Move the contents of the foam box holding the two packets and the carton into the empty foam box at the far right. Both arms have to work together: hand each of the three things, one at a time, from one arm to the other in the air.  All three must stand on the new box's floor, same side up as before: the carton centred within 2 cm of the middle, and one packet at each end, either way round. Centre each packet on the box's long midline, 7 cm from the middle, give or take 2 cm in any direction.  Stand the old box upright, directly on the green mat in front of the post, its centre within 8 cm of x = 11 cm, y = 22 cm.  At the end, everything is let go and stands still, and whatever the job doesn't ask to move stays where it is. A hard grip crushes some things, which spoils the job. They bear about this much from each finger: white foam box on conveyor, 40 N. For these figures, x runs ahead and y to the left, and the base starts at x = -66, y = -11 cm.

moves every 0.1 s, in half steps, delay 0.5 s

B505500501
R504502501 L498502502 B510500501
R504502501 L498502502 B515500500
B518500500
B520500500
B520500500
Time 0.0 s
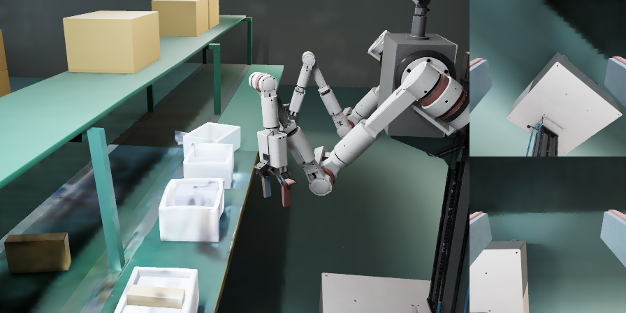C520 R553663770475597504514500599078e618658779 L529647566510599495448509585079e561640591 E500545

B520500500
B520500500
B520500500
B520500500
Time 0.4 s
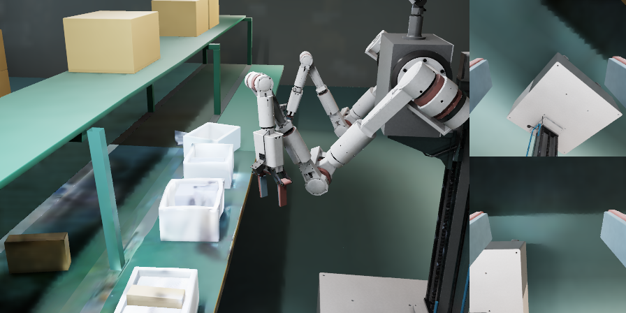C520 R550663770475597504514500599078e614658779 L525647566510599495448509585079e558640591 E500545

B520500500
B520500500
B519500500
B519500500
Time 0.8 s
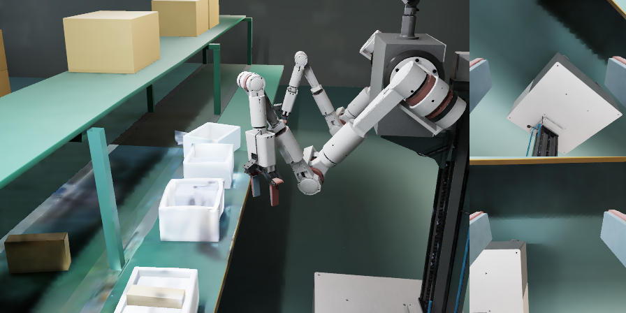C520 R544663771475597504514500599078e609658780 L520647567509599495448509585079e553640592 E500545

B519500500
B520500500
B520500500
B520500500
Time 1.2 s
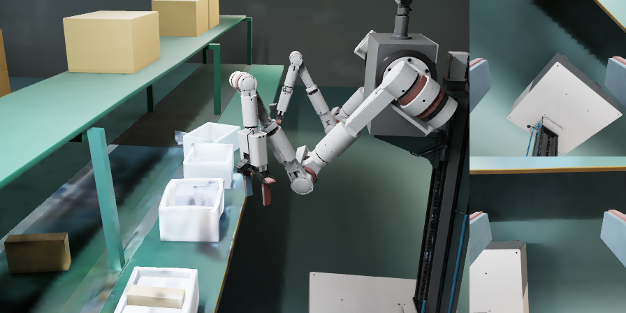C520 R539663772475597504514500599078e604658781 L515647568509599495448509585079e548640593 E500545

B520500500
B520500500
B520500500
B520500500
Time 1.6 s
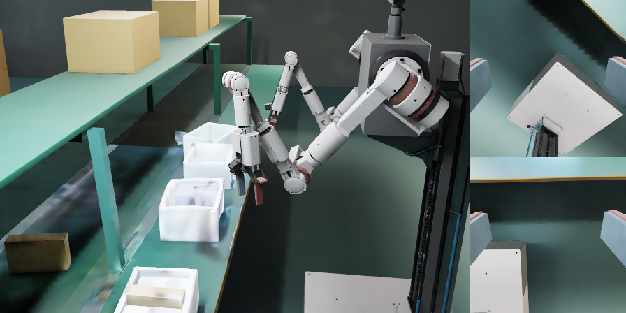C520 R534663772475597504514500599078e599658782 L509647569509599495448509585079e542640594 E500545

B520500500
B520500500
B520500500
B520500500
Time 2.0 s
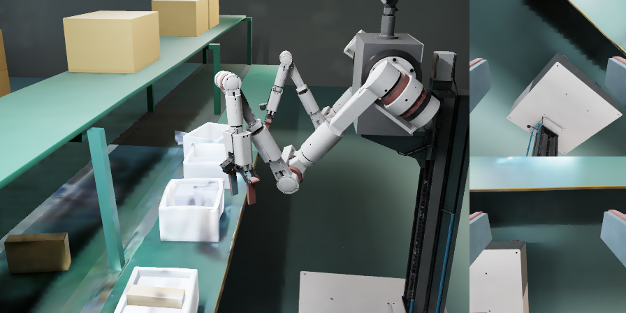C520 R529663773475597504514500599078e594658782 L504647569509599495448509585079e537640594 E500545

B520500500
B519500500
B519500500
B519500500
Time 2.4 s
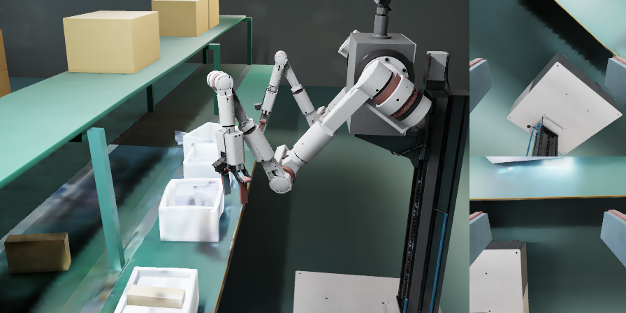C520 R524663774475597504514500599078e589658783 L499647570509599495448509585079e532640595 E500545

B520500500
B520500500
B520500500
B520500500
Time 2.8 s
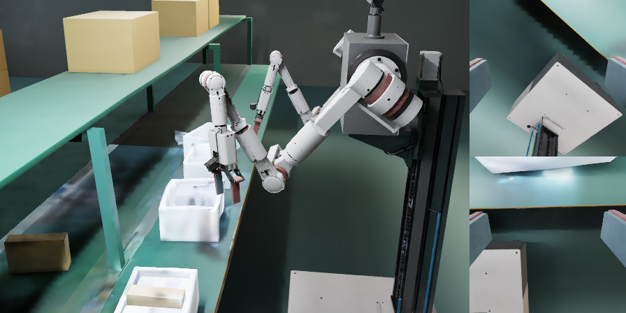C520 R519663774475597504514500599078e584658784 L494647571509599495448509585079e527640596 E500545

B520500500
B515500500
B510500500
B505500500
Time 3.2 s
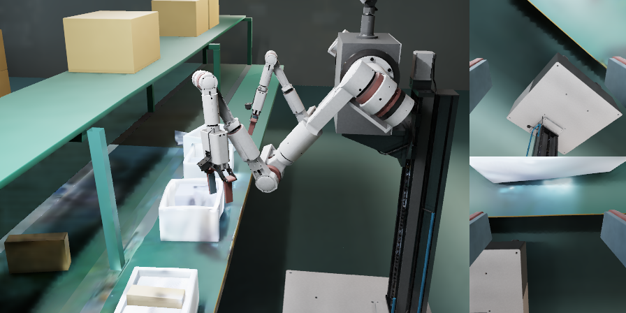C520 R514663775475597504514500599078e579658784 L489647571509599495448509585079e523640596 E500545

hold
hold
R498500502500502500500e500500500
R495496507498508502500e498498500
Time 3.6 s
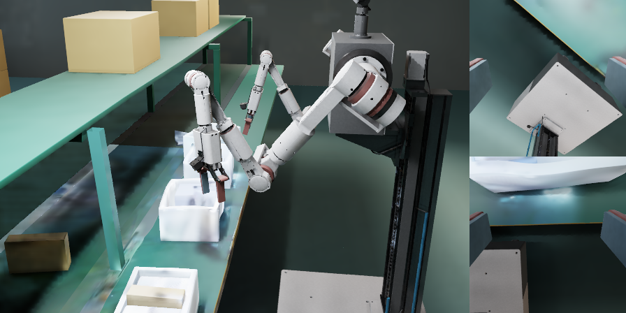C520 R510663776475597504514500599078e575658785 L485647572509599495448509585079e519640597 E500545

R492492513496516503500e496498501
R489490522496526503500e492496499
R484486529495534505500e490496499
R481484535493540507500e490496499
R479482541491546509500e488494500
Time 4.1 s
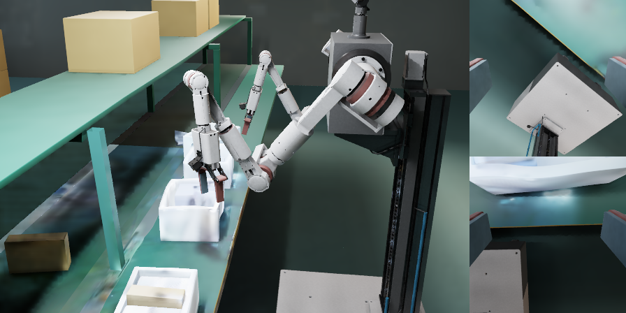C520 R509663777475597504518501598078e574658785 L485647572509599495448509585079e518640597 E500545

R480478547489550510500e486494500
R481476553487556510500e482490499
R481476555485562510500e480490499
R484476559483564510500e480490501
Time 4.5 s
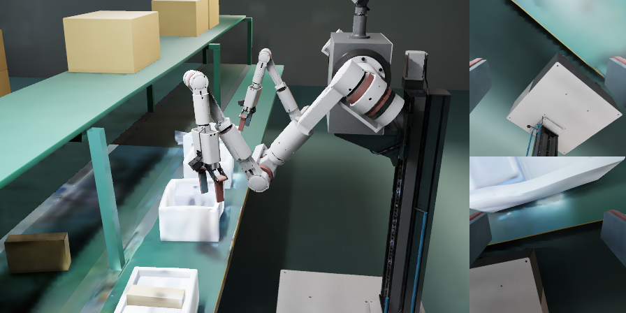C520 R507660783473596507540505591078e572657785 L485647572509599495448509585079e518640597 E500545

R486476562482566513500e480488501
R489476564482570513500e480488499
R493478566480572513500e476486499
R495478567478574513500e478486499
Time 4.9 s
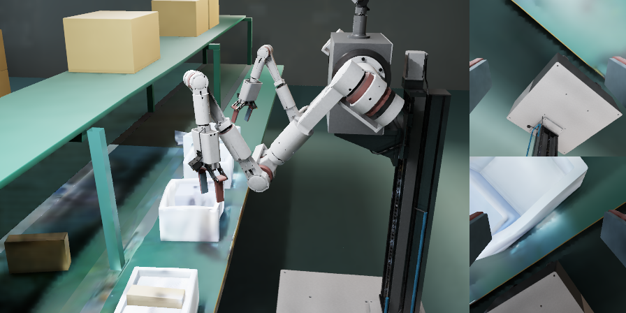C520 R502655796469594511578519559078e568655785 L485647572509599495448509585079e518640597 E500545

R499482567478574513500e476484501
R503484564478574513500e478486501
R509486563475574511500e476484501
R512490559475572511500e476484501
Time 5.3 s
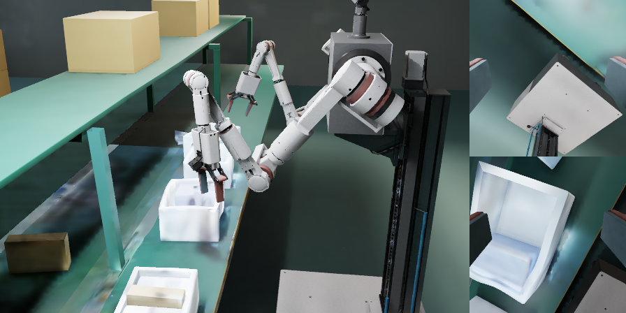C520 R500650809466593514594532514078e564653785 L485647572509599495448509585079e518640597 E500545

R514492557475572511500e478484501
R515496552475570511500e478484501
R517498550475568510500e480484501
R518500546477564509500e480484501
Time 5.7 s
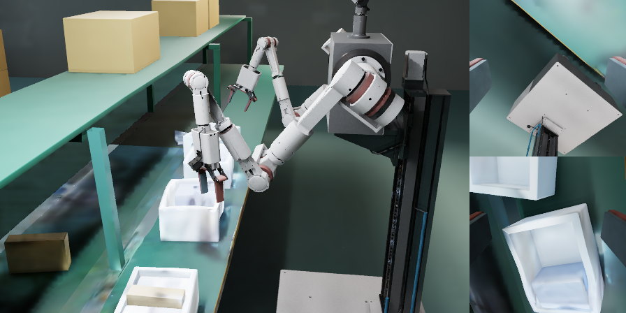C520 R501647823466592517580538454078e560650785 L485647572509599495448509585079e518640597 E500545

R520502542479560509500e482486500
R519506534479556507500e484486500
R518506530479552507500e484486502
R518506526480548505500e486488502
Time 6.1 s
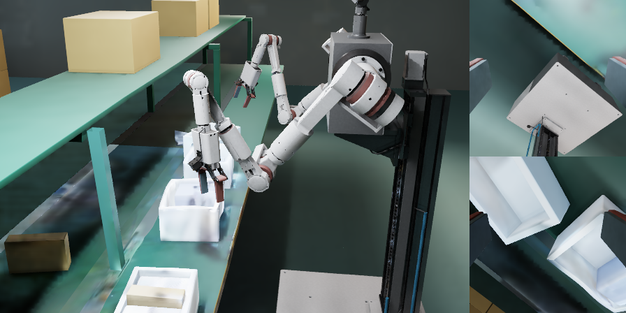C520 R505646835468593518539530413078e555646785 L485647572509599495448509585079e518640597 E500545

R515508524484544504500e488488502
R515508518486538504500e490492499
R514506512486530502500e490492501
R510504511490524501500e492492501
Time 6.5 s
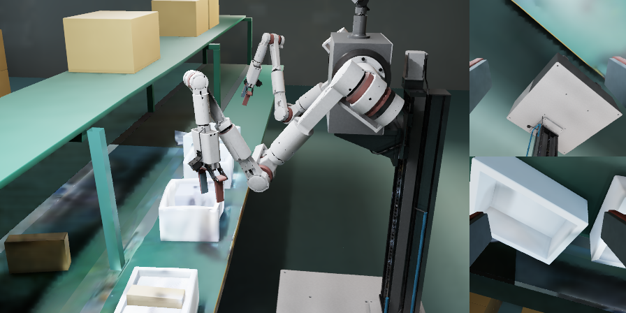C520 R510647843470594517496516401078e552643786 L485647572509599495448509585079e518640597 E500545

R505504509494516503500e496496499
R503504504496508501500e498498500
R502502502e498498500
hold
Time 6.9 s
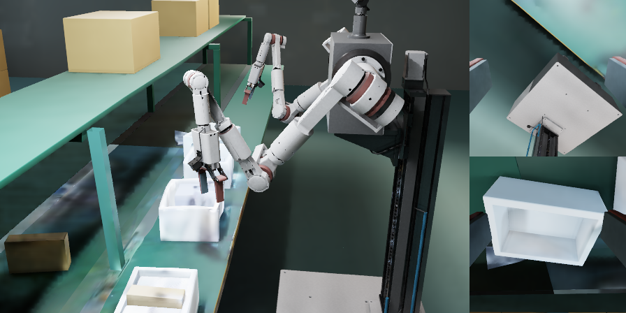C520 R513648848472595515465504407078e549641786 L485647572509599495448509585079e518640597 E500545

hold
hold
hold
L488502489500504502500e497500490
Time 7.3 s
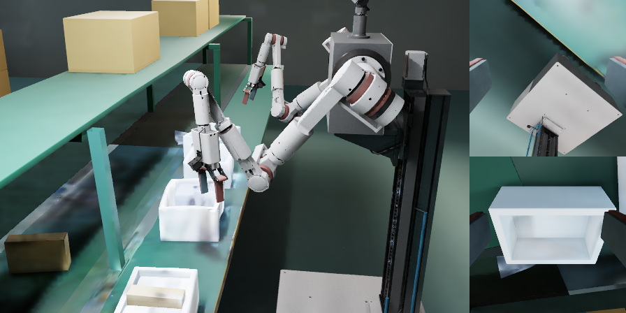C520 R514649849472595514459501409078e548641786 L485647572509599495448509585079e518640597 E500545

L458502459501516506500e483496466
L424500420500530512500e469490436
L399494387500540518500e459484411
L386484364501544522500e455474393
L385472354502544526500e456466385
L395462357502542530500e462462386
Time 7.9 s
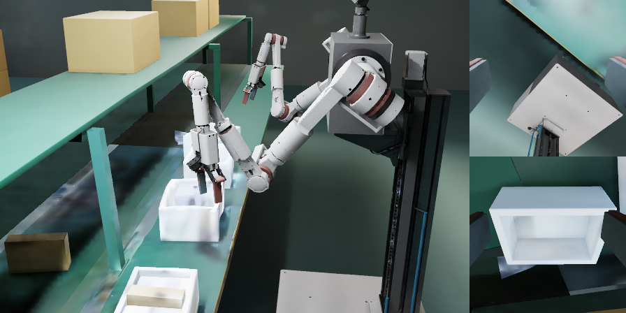C520 R514649849472595514459501409078e548640786 L478648566505600495456507590079e515639590 E500545

L411454371502534530500e472460399
L435458398501524524500e481466422
L463472438500514514500e489478453
L490488475499504506500e496492482
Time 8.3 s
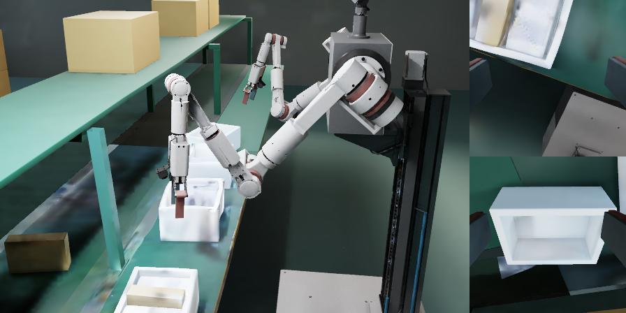C520 R514649849472595514459501409078e548640786 L454644538485599498490501600079e508634571 E500545

L499496496
hold
hold
hold
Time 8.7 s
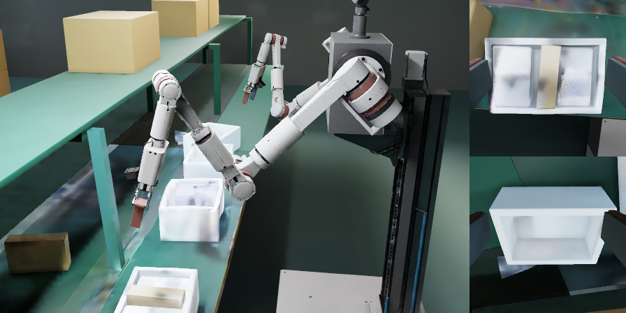C520 R514649849472595514459501409078e548640786 L442637520471596501506500600079e504628557 E500545

L495518493499502496500e506506487
L486564472496504488500e526522452
L487622451495504476500e549540417
L506666439496502468500e568544394
L533684433497498466500e576538393
L554664436500494468500e568524408
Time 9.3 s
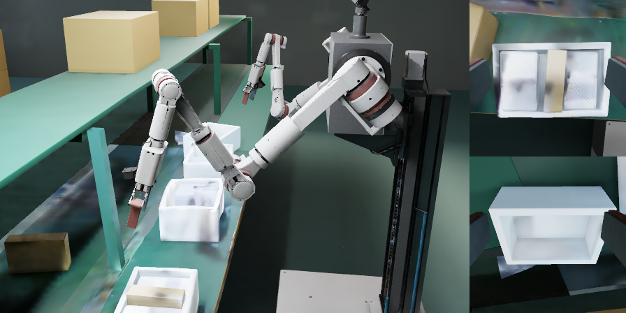C520 R514649849472595514459501409078e548640786 L441637520471596502508501600079e506629552 E500545

L547608457499494478500e544512441
L521540479499498492500e519504477
L505506493
hold
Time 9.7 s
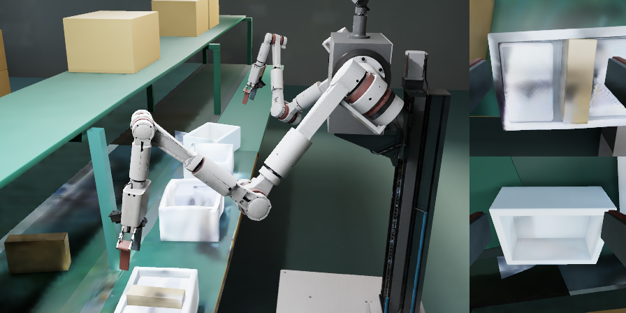C520 R514649849472595514459501409078e548640786 L441669508490599500509501600079e515635537 E500545

hold
hold
L500512498494500501492
L497522494488500502492
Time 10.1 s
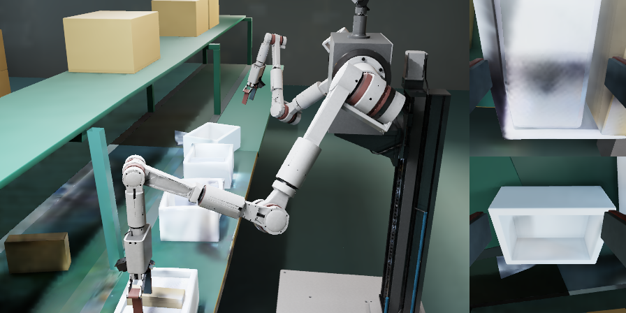C520 R513649848472595514459501409078e548640786 L447683502500600500507500600079e523638527 E500545

L499518496492500499494
L499516496494500499500
L497518492492500501500
L499516494492500501500
L504516497
L502516500
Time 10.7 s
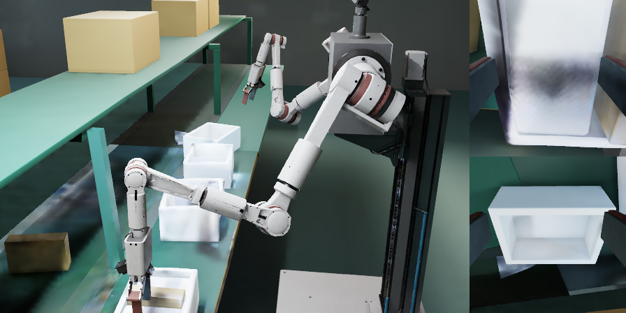C520 R513649848472595514459501409078e548640786 L447686501500600494507506600071e524639527 E500545

L502510500
L502508500
L500512502
L500508502
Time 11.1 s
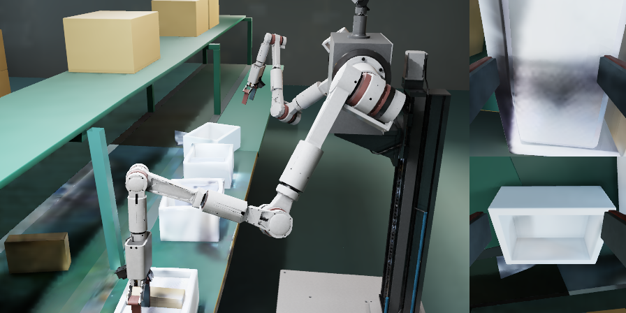C520 R513649848472595514459501409078e548640786 L446689500499599489507511599071e526641528 E500545

L503502506
L503502508
L501502510
L501500510
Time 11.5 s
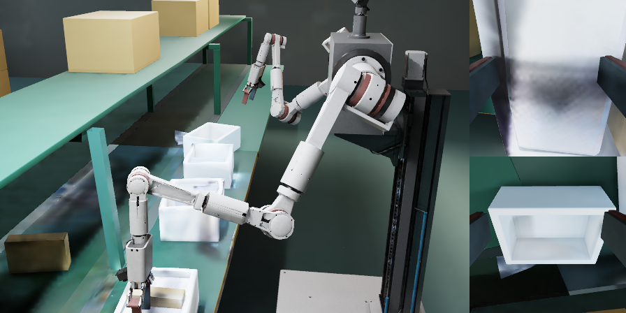C520 R513649848472595514459501409078e548640786 L446690500498599489507511599071e526641528 E500545

L501500508
L501502506
L503502506
L503502508
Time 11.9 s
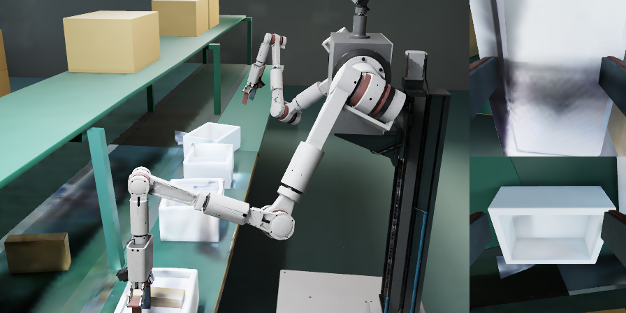C520 R513649848472595514459501409078e548640786 L446690501498599489507512599072e527642529 E500545

L501500506
L501502506
L501502506
L501500504
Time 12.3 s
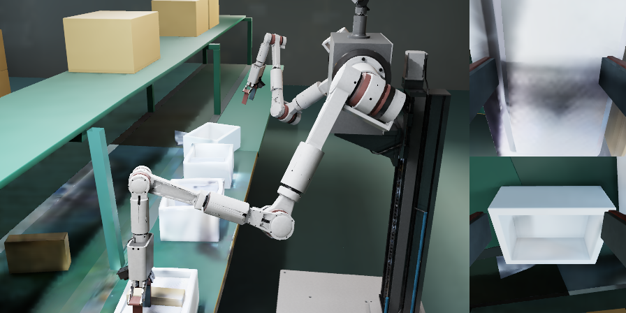C520 R513649848472595514459501409078e548640786 L446690502498599489506512599072e527642529 E500545

L501500504
L501502506
L501502506
L501500504
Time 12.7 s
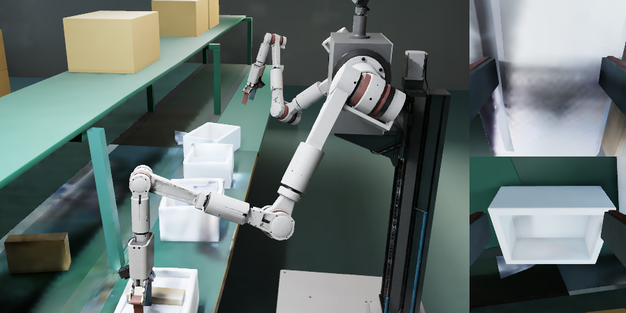C520 R513649848472595514459501409078e548640786 L447690503498599489506511599072e527643530 E500545

L501500504
L501502506
L501500506
L501500504
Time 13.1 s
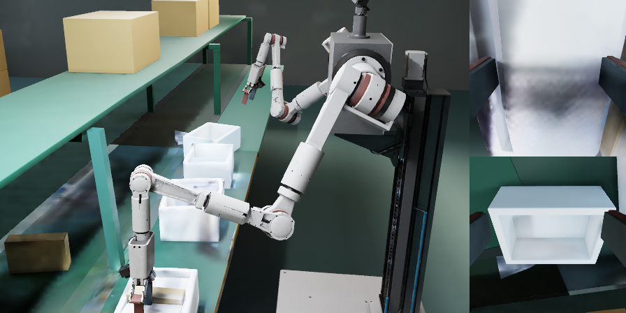C520 R513649848472595514459501409078e548640786 L447691504498599489507511599072e527643530 E500545

hold
hold
hold
hold
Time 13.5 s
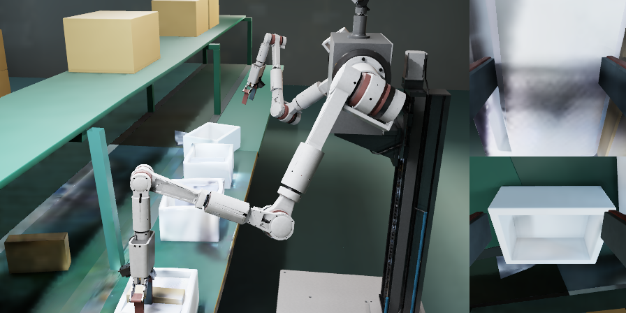C520 R513649848472595514459501409078e548640786 L447690505498599489507511599072e527643531 E500545

L497500494
L494498487504500499500
L496496486
L497500492516500500507
L498508500530500498507
L501502506532498498506
L505496507528500498500
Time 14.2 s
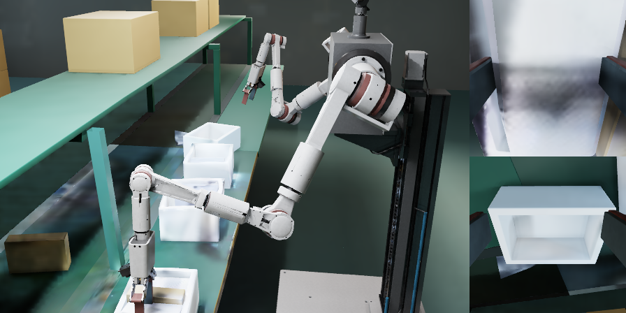C520 R513649848472595514459501409078e548640786 L447691505499600490508510599072e526642530 E500545

L503494504518500500500
L498496498506498499500
L497498496
L498498498
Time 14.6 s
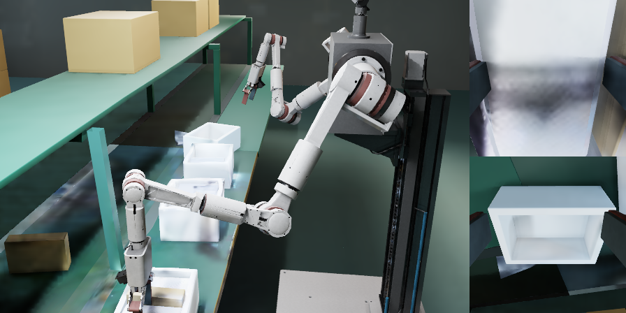C520 R513649848472595514459501409078e548640786 L447692505500599510507490599078e524639527 E500545

L497500496
L498504498
L500504500496502501500
L500506500
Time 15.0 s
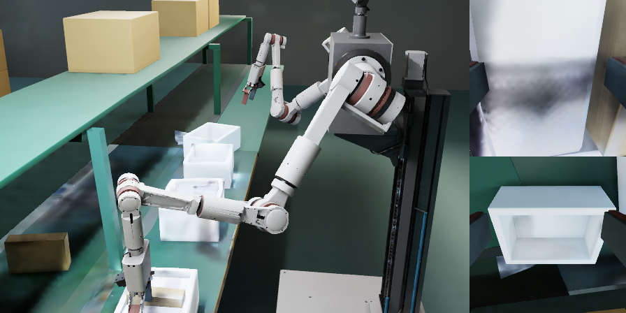C520 R513649848472595514459501409078e548640786 L447691505501599516506484599078e522636526 E500545

L500506502496500501500
L500506502494500501500
L500506502
L500504502498500500500
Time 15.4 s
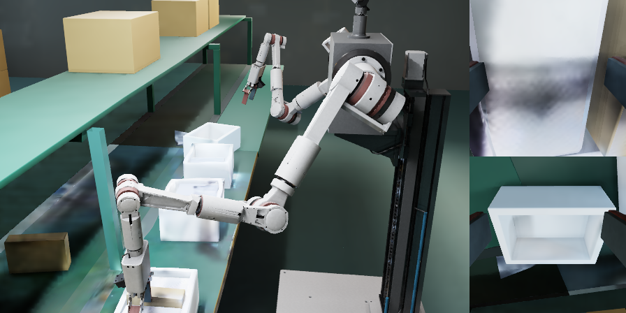C520 R513649848472595514459501409078e548640786 L447692504501599515506485599078e522637526 E500545

L500504500496500501500
L500504500
L500504502496500501500
L500504500
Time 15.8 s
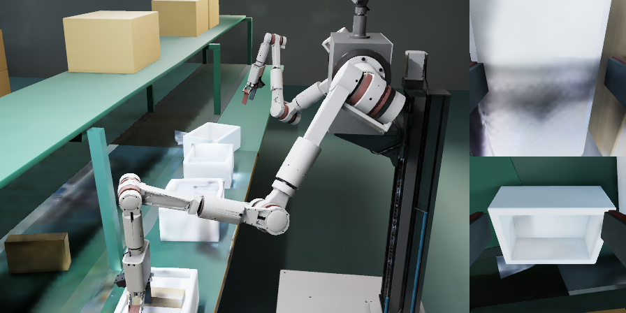C520 R513649848472595514459501409078e548640786 L446693504500599511506489599079e523638527 E500545

L500506500496502501500
L500504500494500501500
L502506500494500499500
L500506500494500499500
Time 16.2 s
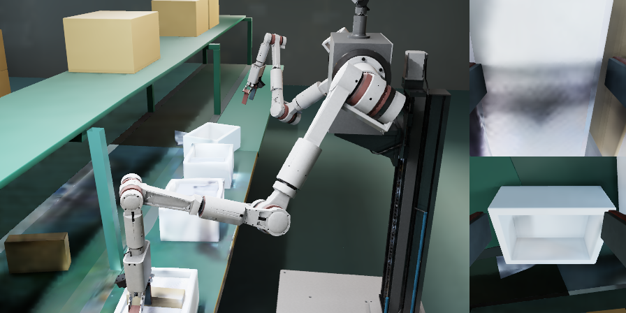C520 R513649848472595514459501409078e548640786 L446693504500600508507492599079e524639528 E500545

hold
hold
hold
hold
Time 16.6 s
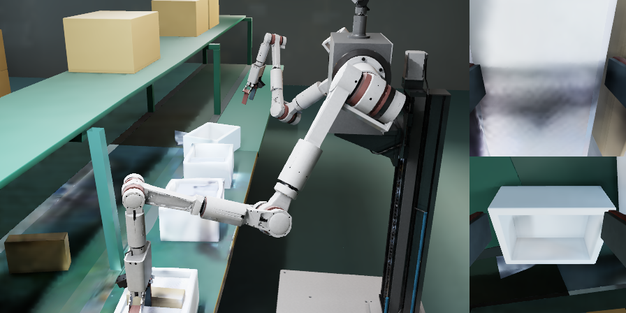C520 R513649848472595514459501409078e548640786 L446694504500600504507496600079e525640528 E500545

hold
L500508500496502501500
L500514500492500501500
L503514494494500501492
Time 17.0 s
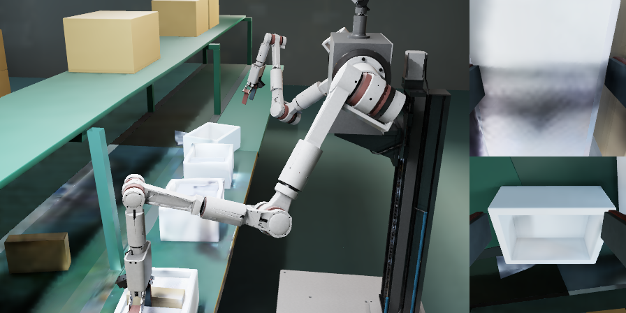C520 R513649848472595514459501409078e548640786 L446695504500600502507498600079e525641529 E500545

L504512485498500500492
L499504490500500500493
L495498495
L495498497500500500460
L498498498500500500460
L498498500498500500460
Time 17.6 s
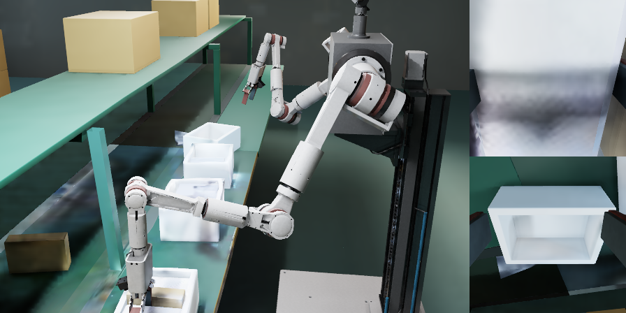C520 R513649848472595514459501409078e548640786 L446698503499600500508500600073e526642529 E500545

L498500500498500500460
L498500498500498500460
L500490498
L500480500
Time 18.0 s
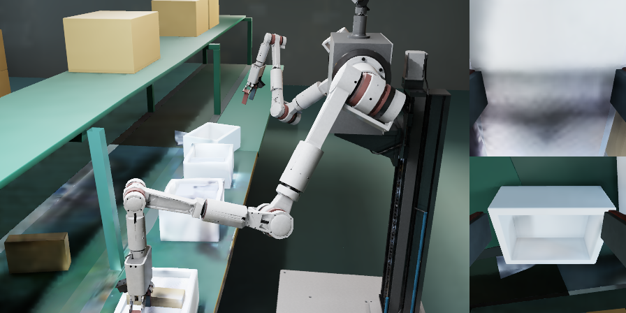C520 R513649848472595514459501409078e548640786 L446698503500600500508500600067e526641529 E500545

L500474500
L498470500
L498482498
L498482498
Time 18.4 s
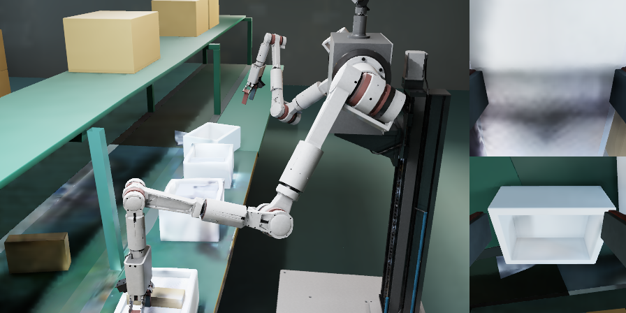C520 R513649848472595514459501409078e548640786 L447697503501600500508500600067e525641529 E500545

L500474498
L498480498
L498480498
L498474498
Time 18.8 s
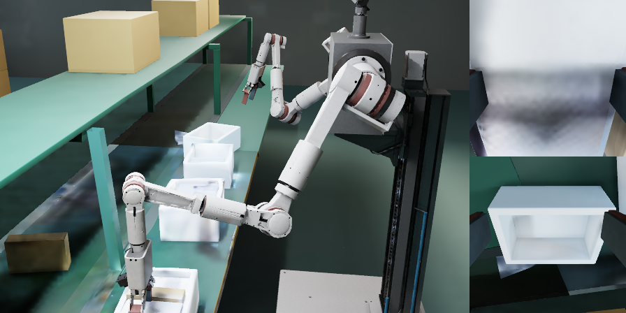C520 R513649848472595514459501409078e548640786 L447693504501600500507500600067e524640528 E500545

L498480498
L498480498
L500474498
L498480498
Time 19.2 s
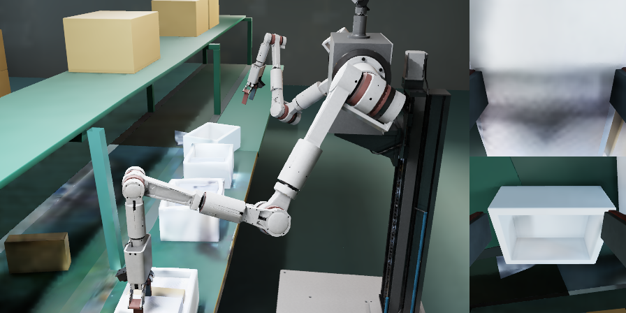C520 R513649848472595514459501409078e548640786 L447689504501600500507500600067e524639528 E500545

L498480498
L498474498
L498480498
L498480500
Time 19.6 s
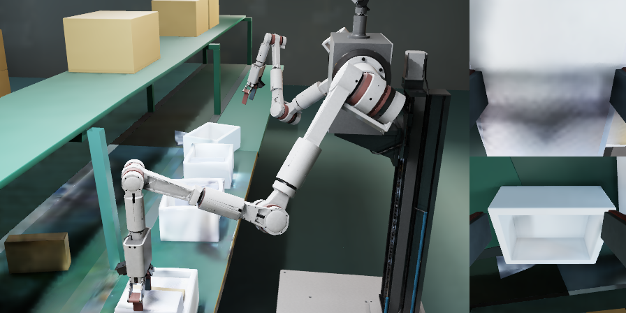C520 R513649848472595514459501409078e548640786 L447684504501600500507500600067e522637527 E500545

L500474500
L498480498
L498480498
L500474498
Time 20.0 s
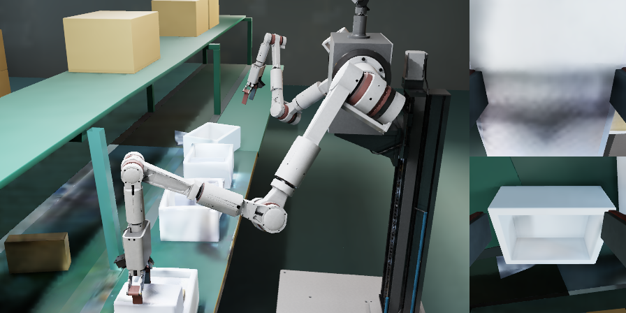C520 R513649848472595514459501409078e548640786 L447681503501600500507500600067e521636527 E500545

L498482498
L498482498
L500474500
L498480498
